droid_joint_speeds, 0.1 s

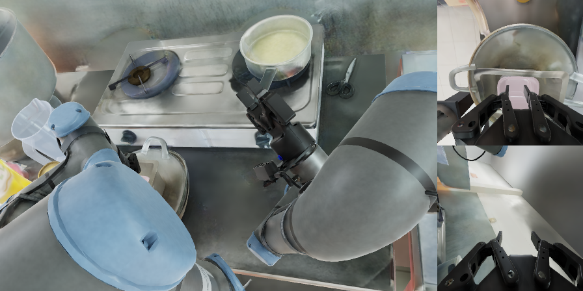R joints -31 -140 -104 102 84 -94, 469 162 345, 49 62 62, -36 -50 79, 69. L joints -43 -81 -134 -54 92 -43, 334 486 109, -2 3 -100, 100 -1 -2, 36. Camera 11 -23 843, 51 34 -79, 20 -94 -27

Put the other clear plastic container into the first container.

[0.00, 0.00, 0.00, 0.00, 0.00, 0.00, 0.21, 0.01, -0.13, -0.11, 0.24, 0.00, 0.01, 0.58]
